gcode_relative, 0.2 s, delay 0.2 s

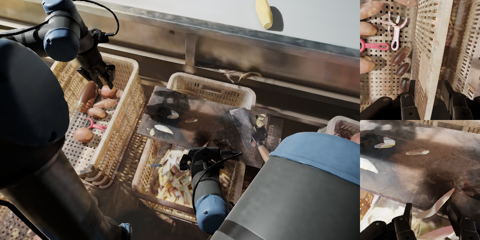R 432 28 304, 70 25 -67, 34 -94 1, 48. L 555 423 366, -8 -18 -98, 15 -98 16, 36. Camera 152 -1 1053, 44 15 -88, 30 -95 -1

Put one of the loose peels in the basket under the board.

T1 G91 G1 X3.0 Y-36.0 Z20.6 A-1.2 B1.9 C1.5 S48.3
T2 G91 G1 X-2.3 Y-47.1 Z0.2 A4.2 B-2.9 C10.6 S48.4
